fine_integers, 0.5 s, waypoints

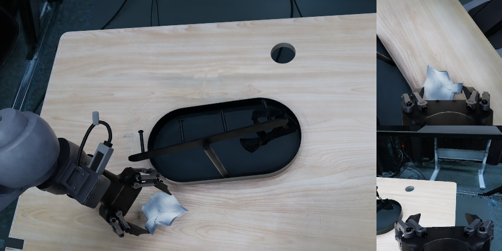R 423 -203 202, 81 13 -57, 14 -99 -1, 90. L 371 229 43, -12 -35 -93, -89 45 -5, 76. Camera 291 -1 706, 34 26 -90, 10 -97 -24
42274,-20303,20232,-27072,-1849,-14216,8980,37092,22882,4272,14766,-24089,3412,7647

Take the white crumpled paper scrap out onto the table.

42274,-20303,20232,-27072,-1849,-14216,8980,32649,15408,1558,13375,-25296,2098,7020
